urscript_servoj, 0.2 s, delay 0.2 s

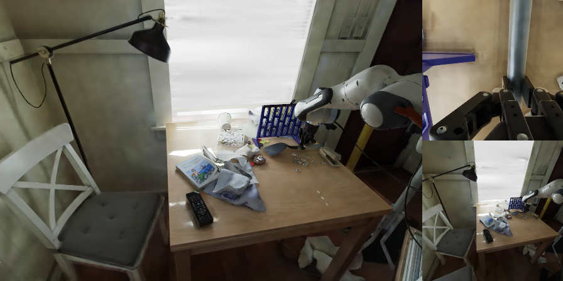R joints -20 58 -25 -77 31 136 -109, 594 -470 31, 9 -5 -99, -81 57 -11, 19. Camera 283 604 671, 58 -62 -53, -71 -70 3
servoj([-0.3468, 1.0118, -0.4358, -1.3510, 0.5388, 2.3665, -1.9005])
rq_move(201)

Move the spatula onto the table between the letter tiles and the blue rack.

servoj([-0.3588, 1.0613, -0.4299, -1.2949, 0.5381, 2.3914, -1.9080])
rq_move(255)
